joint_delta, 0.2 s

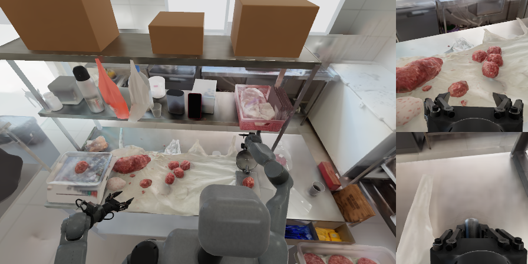R joints 34 67 -105 37 142 -36 14, 818 -313 24, 52 -4 -85, -9 -100 -1, 26. L joints 133 -48 -113 -123 -53 34 49, 302 439 192, 76 -33 -56, -40 -92 -1, 83. Camera -116 35 1145, 70 2 -72, 5 -100 1

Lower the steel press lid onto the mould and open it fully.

R546463497586498537532540 L500500500500500500500501
